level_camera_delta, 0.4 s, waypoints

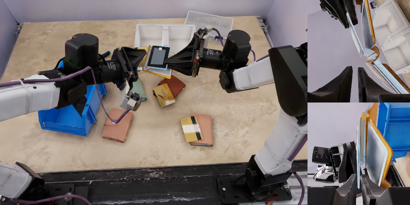R 45 500 451, -98 1 20, 0 100 -1, 6. L -34 480 453, 85 32 43, -37 93 4, 8. Camera 702, 0 85 53, 100 0 0

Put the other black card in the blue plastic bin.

R500500500500499500494 L502506486501500508500
